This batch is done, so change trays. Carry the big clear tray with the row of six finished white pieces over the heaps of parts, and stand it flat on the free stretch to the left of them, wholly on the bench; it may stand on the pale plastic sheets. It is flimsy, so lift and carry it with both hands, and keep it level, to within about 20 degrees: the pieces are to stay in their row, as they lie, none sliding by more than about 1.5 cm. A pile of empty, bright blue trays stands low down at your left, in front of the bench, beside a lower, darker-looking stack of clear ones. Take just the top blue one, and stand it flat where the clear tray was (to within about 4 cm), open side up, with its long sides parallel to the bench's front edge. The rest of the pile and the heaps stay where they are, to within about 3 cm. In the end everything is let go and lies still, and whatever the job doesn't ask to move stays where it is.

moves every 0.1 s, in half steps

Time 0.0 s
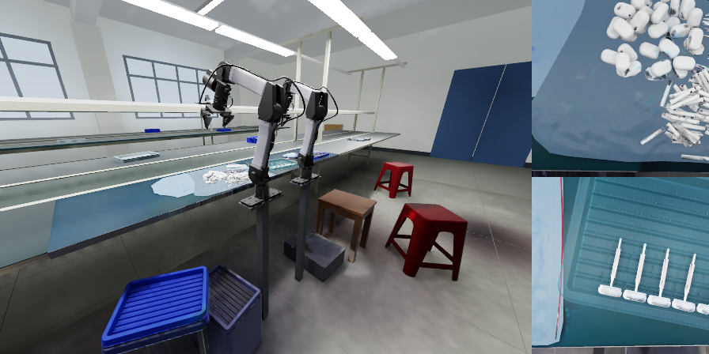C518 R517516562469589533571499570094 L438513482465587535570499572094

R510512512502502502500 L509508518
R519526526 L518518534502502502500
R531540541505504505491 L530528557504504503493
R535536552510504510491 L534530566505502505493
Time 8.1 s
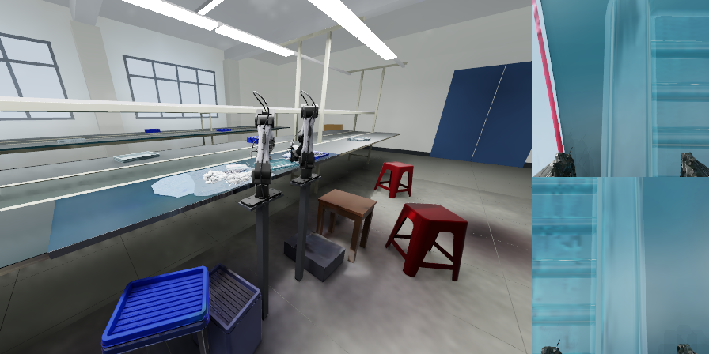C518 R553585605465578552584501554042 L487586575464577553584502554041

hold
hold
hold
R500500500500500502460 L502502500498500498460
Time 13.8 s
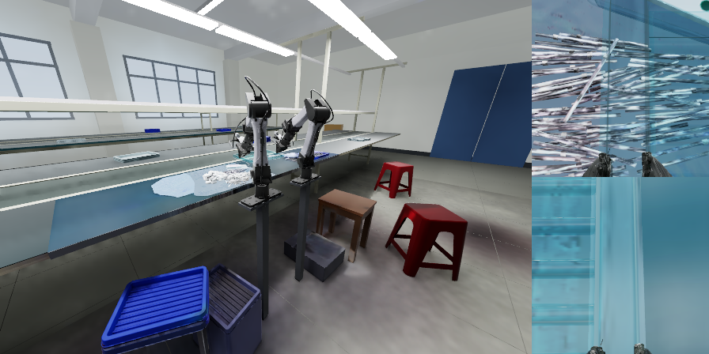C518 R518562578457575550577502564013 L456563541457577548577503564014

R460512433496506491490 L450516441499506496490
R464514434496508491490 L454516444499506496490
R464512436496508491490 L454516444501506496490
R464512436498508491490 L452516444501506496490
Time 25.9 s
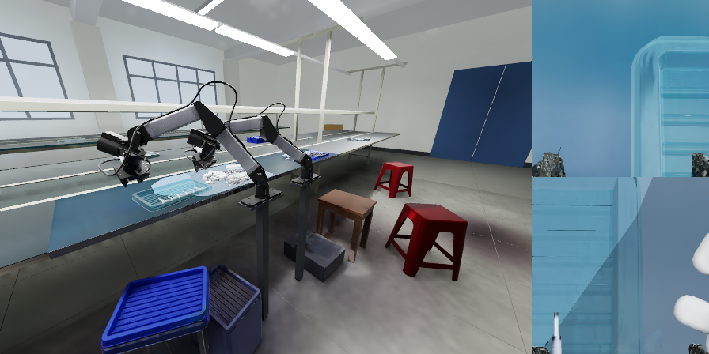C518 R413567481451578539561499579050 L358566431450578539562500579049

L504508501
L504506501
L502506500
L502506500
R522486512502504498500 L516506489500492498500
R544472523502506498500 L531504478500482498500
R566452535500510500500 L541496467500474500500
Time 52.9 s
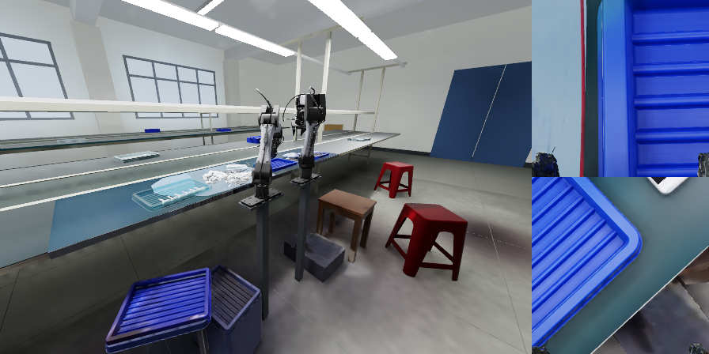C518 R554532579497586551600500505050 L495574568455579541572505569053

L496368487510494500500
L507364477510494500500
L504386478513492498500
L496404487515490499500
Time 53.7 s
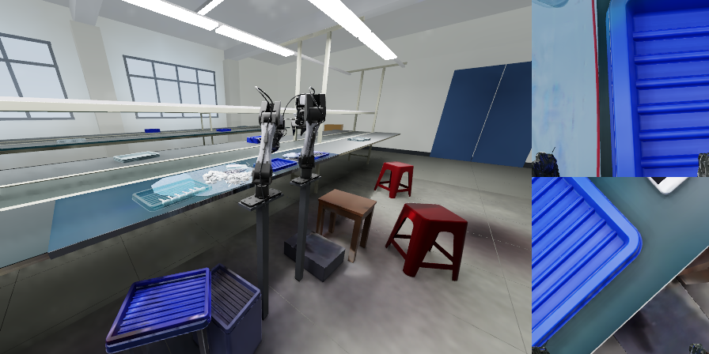C518 R554532579497586551600500505050 L499562564456580539573508567053

L481442504519488498500
L485456503515492499500
L485476503508494502500
L489494504
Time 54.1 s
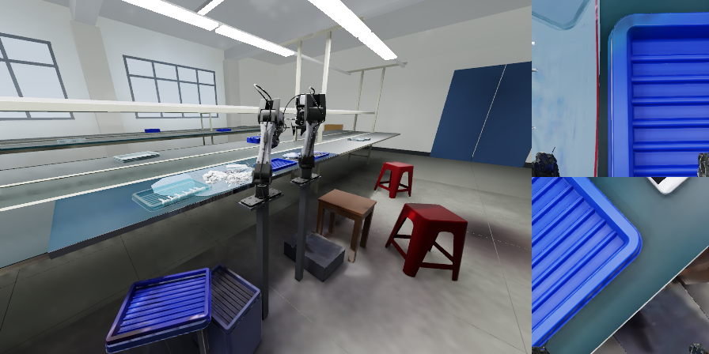C518 R554532579497586551600500505050 L498556564455578543571502570053

L493500505
L497502504
L501502504
L501502504
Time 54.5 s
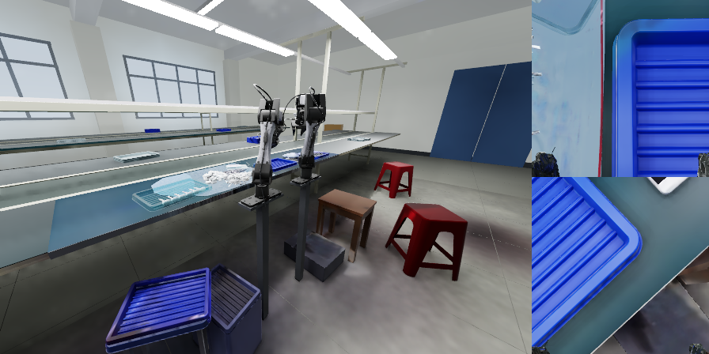C518 R554532579497586551600500505050 L497556565454578543571502571053

L501502504
L502504502
L502508500
L500508500
L500508500
L500508500
L500508500
L500506500
L500506500
L500506500
L500506500
L500506500
L500506500
L502506500
L502506500
L502506500
L502506500
L500506500
L502506500
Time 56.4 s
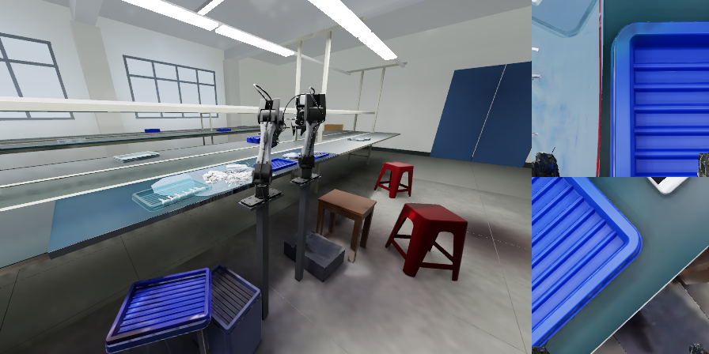C518 R554532579497586551600500505050 L497555565454577544570502571053

L502504500
hold
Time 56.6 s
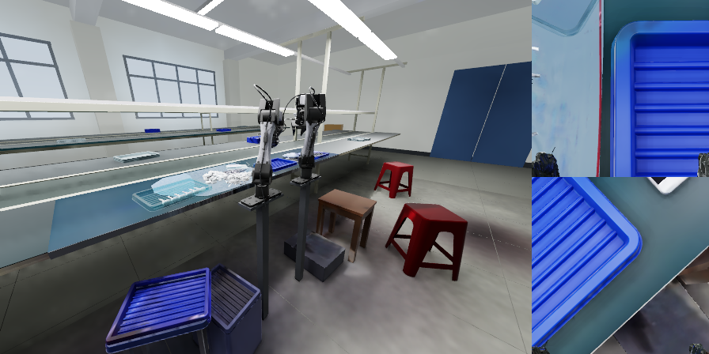C518 R554532579497586551600500505050 L497556565454578543570502571053

done
